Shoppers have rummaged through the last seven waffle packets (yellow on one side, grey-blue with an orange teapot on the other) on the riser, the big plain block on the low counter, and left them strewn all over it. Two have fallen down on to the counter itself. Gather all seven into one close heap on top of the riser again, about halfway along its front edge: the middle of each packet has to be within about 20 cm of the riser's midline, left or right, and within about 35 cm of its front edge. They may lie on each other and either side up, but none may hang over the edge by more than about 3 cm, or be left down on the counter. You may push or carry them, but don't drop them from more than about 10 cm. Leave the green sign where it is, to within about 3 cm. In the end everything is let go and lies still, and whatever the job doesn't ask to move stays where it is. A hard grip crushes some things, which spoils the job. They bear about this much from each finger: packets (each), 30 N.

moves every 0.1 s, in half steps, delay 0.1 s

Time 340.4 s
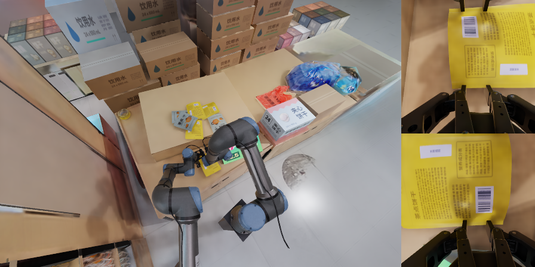C558 R518834394490599497455499589033 L486833379526596513540502408033

R488382507502492499500 L498380501501494497500
R477384520502488499500 L491382512503490496500
R473388529502488499500 L484386520503490496500
R464398550502488499500 L476396539503488496500
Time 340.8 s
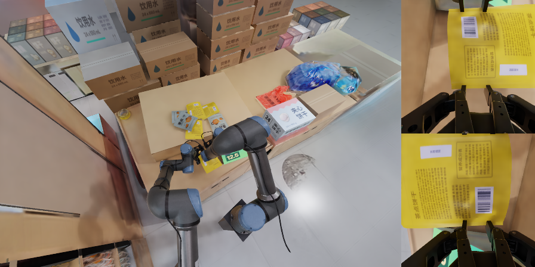C558 R515813396491600496450499587033 L485813380526595515544502410033

R461402561502488499500 L474400551503490496500
R456410573502488499500 L470408565503490498500
R457412574502490499500 L469410568503490496500
R456416577502490499500 L468412570503490496500
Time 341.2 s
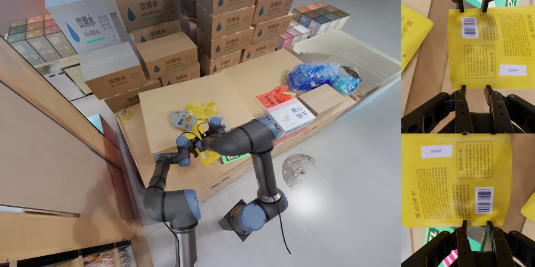C558 R509796407493600496444499583033 L479797389527595517550501414033

R456414577502490499500 L468412570503492496500
R454414578502490499500 L467416569503492498500
R453414576502490499500 L467420569501490497500
R455416575502490499500 L469422568501490497500
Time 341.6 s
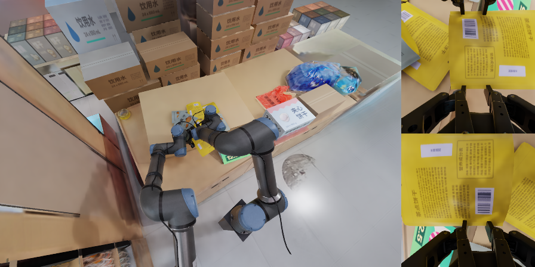C558 R501781421494600497440499580033 L473781401527594520555502417033

R455418575502490499500 L467422569501490497500
R457422572500490500500 L470424565503492498500
R457424570500490500500 L470426565503492496500
R466444551500492500500 L479444548501494497500
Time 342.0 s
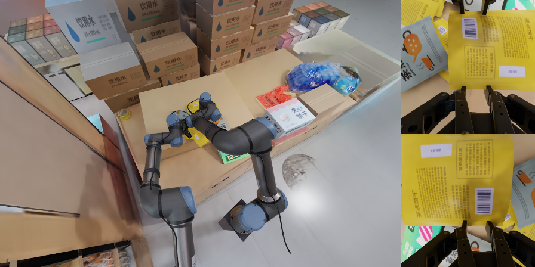C558 R494767435495600497435499576033 L467767413527594522560502420033

R477460536 L484460534
R487484514 L494482515
R491492505 L498492508
R496500497
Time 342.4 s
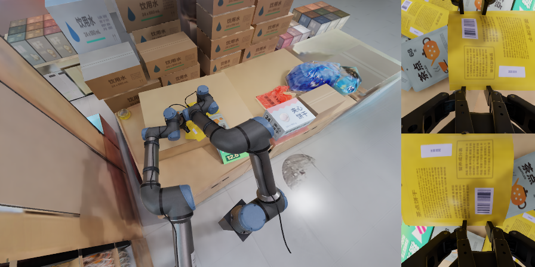C558 R491760441495600497433499574033 L464761419527593523562501422033

R496500497
R496500497
R496500497
R496498497
R496498497
R496498497
R496498497
R496498497
R496498497
R493498504502492499500 L503500501503494496500
R488496511503488496500 L504500503506488494500
R477494529503472494500 L507498508511472487500
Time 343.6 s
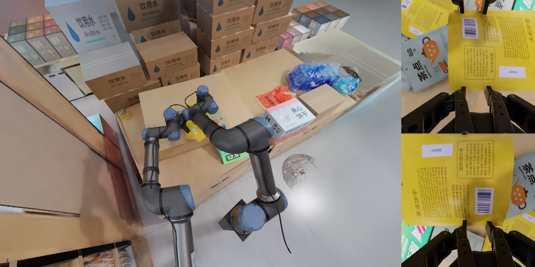C558 R490760442496600498432499573033 L465762419528593524564501423033

R470494542505464493500 L509494516516462484500
R460494552509448491500 L513496520522450481500
R454492558512442489500 L514498524526444481500
R448492559513436490500 L518496529525438484500
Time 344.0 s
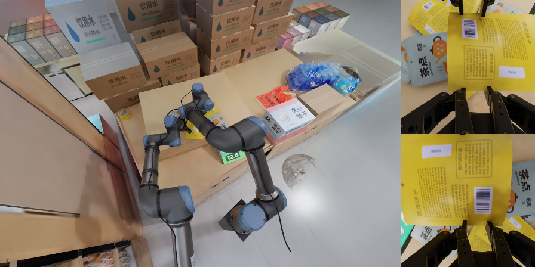C558 R485759450501600502416500554033 L466763422528587540581501441033

R447492557512436493500 L519498530524436486500
R447494552513436495500 L519496535520436491500
R445494549513436495500 L518500536518436495500
R446494544512438498500 L515504540508438498500
